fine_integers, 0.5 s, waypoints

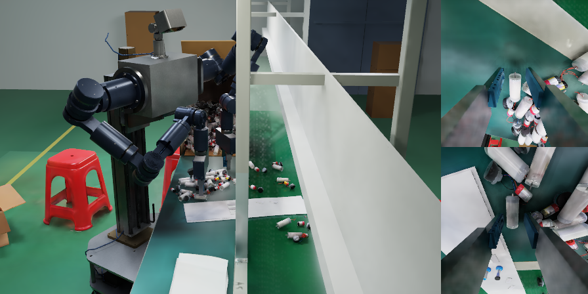R 241 -53 37, 0 1 -100, -49 87 1, 30. L 176 229 35, 0 1 -100, 85 -53 0, 31. Camera 1254 -1414 842, -53 78 -34, 83 56 0
24136,-5336,3737,8031,-30360,-154,3048,17553,22879,3492,-27429,-15212,-52,3096

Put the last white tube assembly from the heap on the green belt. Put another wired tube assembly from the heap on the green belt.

24120,-5332,2893,8007,-30350,-83,2953,17575,22947,2470,-27418,-15195,-88,2960
